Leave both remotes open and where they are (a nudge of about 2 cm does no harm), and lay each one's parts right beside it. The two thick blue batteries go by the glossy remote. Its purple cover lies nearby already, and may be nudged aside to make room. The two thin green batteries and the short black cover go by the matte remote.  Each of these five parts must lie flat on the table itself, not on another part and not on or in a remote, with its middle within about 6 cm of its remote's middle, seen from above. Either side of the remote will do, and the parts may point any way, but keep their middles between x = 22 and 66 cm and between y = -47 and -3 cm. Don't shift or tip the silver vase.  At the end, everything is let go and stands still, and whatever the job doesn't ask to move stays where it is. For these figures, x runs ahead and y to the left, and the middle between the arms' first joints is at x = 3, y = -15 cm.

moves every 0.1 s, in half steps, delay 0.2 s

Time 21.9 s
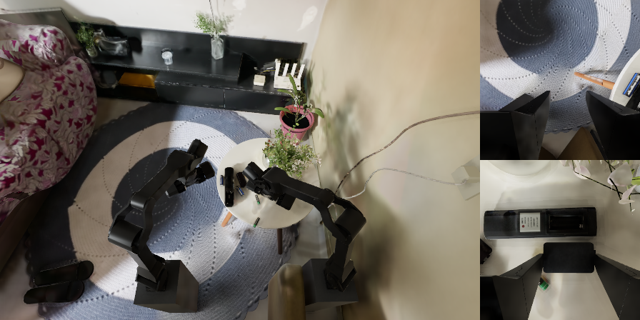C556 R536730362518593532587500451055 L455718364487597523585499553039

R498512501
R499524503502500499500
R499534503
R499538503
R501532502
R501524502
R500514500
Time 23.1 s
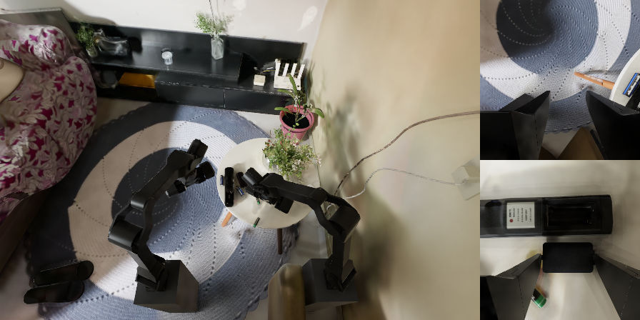C556 R536740363518593533587501451065 L455718364487597523585499553039

hold
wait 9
R502488499
R502474499
R486454497500524500500
R473442495498546501500
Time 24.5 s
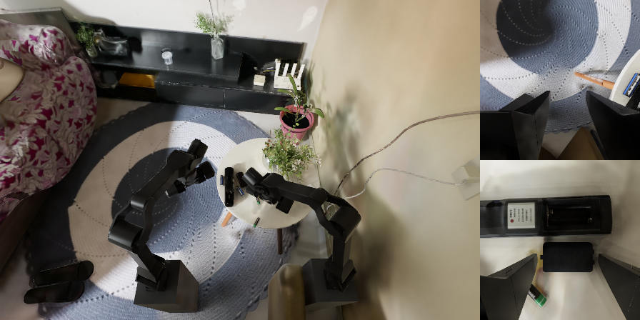C556 R536738363517593533587501451068 L455718364487597523585499553039

R454450492497578503488
R442462488495598504488
R449492490497588503500
R458516490499568503500
R478518498498534501500
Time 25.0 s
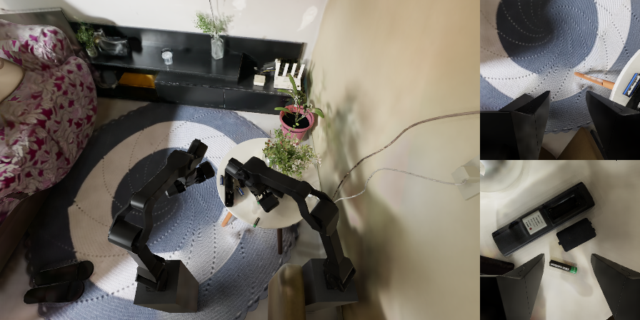C556 R526728361531593518547501412055 L455718364487597523585499553039

R494504500498510501500
hold
hold
hold
hold
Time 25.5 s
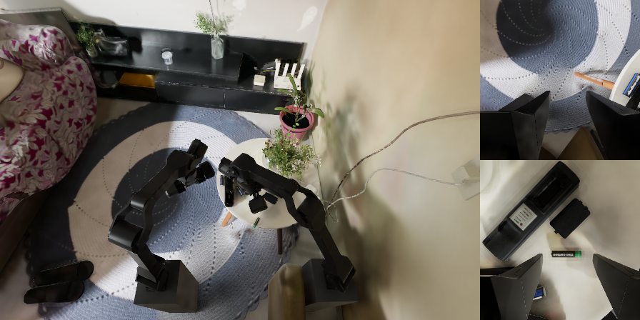C556 R522730361534594510528500404056 L455718364487597523585499553039

hold
R500510500
R499524498
R501532497
R500538500
R500532500
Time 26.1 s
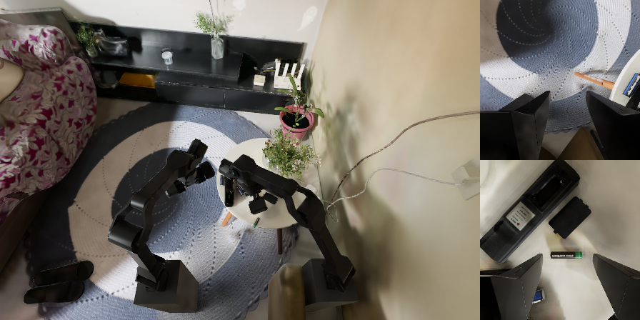C556 R523733361534594510527501404056 L455718364487597523585499553039

R500524500
R500514500
R500510500
R500504500501500497481
R498502501502500499481
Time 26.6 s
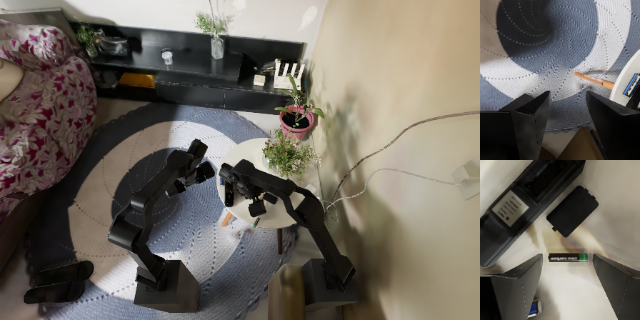C556 R523739361533594510527501404056 L455718364487597523585499553039

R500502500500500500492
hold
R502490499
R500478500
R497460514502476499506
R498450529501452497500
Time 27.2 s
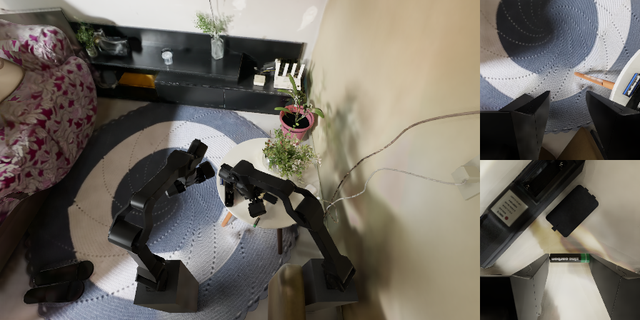C556 R523739360534593511527501404042 L455718364487597523585499553039

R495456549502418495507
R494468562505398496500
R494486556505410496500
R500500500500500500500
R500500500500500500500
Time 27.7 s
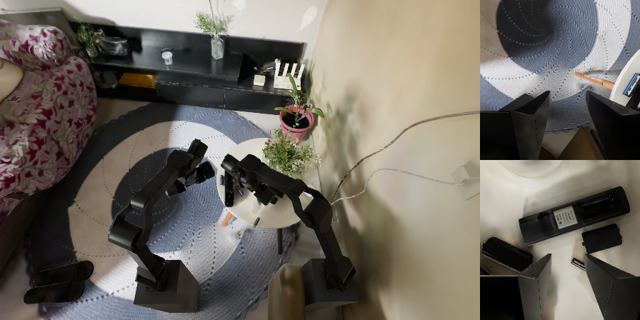C556 R522729370524593529576501435036 L455718364487597523585499553039

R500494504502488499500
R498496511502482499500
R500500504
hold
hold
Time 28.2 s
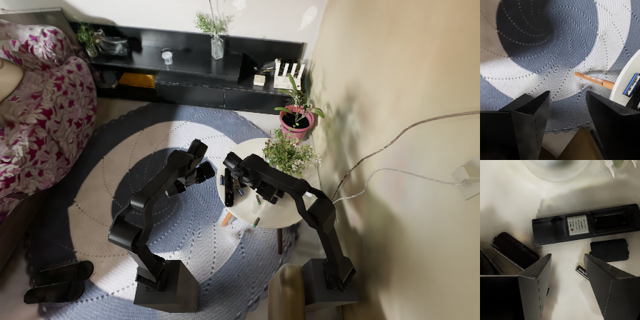C556 R522729371523593530580500439036 L455718364487597523585499553039

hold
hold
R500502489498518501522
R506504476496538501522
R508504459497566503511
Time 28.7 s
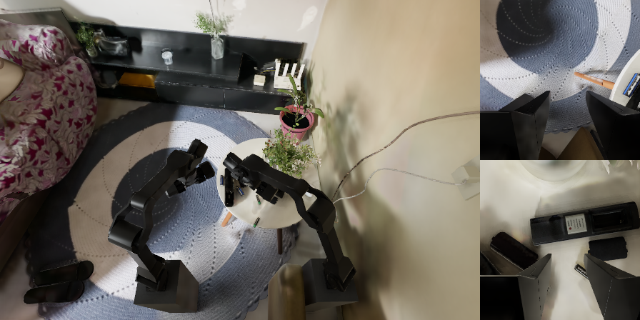C556 R521729371522593531579501439041 L455718364487597523585499553039

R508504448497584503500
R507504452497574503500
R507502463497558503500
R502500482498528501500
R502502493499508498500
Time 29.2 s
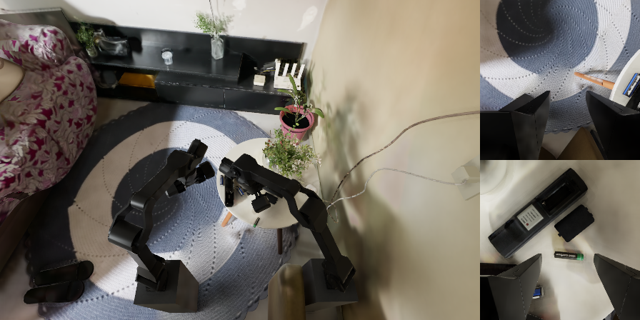C556 R523729361534593513535500406058 L455718364487597523585499553039

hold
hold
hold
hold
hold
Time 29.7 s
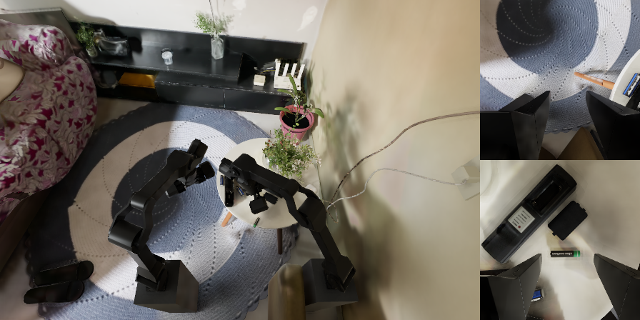C556 R523730360534593510527500404058 L455718364487597523585499553039

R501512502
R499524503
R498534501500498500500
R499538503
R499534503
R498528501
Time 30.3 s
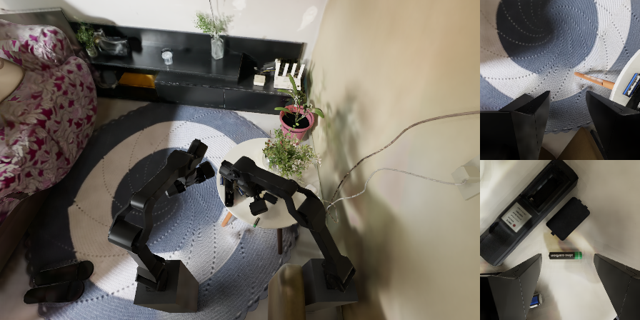C556 R523735360535593510527500404058 L455718364487597523585499553039

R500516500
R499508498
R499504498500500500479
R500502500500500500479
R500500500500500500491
